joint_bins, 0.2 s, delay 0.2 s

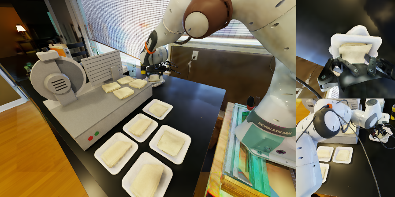R joints 17 53 -37 -95 36 147 17, 686 -225 43, 14 -19 -97, 78 63 -1, 83. Camera 198 494 473, 50 -63 -59, -80 -60 -4

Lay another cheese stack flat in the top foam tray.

128 128 128 129 128 127 129 238
